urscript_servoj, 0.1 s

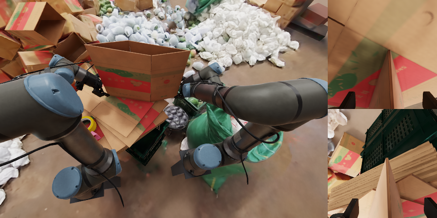R joints -89 -98 -129 -35 131 101, 452 -257 807, 7 64 -76, -99 11 0, 87. L joints -73 -105 -110 -75 54 -59, 518 166 809, -7 -64 -77, 99 -11 0, 88. Camera -62 -18 1569, 45 -17 -87, -18 -98 9
servoj([-1.5543, -1.7188, -2.2464, -0.6149, 2.2857, 1.7560]) # right
rq_move(2) # right
servoj([-1.2672, -1.8339, -1.9223, -1.3138, 0.9340, -1.0270]) # left
rq_move(0) # left

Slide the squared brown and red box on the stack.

servoj([-1.5479, -1.7184, -2.2482, -0.6105, 2.2856, 1.7634]) # right
rq_move(1) # right
servoj([-1.2719, -1.8349, -1.9252, -1.3094, 0.9325, -1.0325]) # left
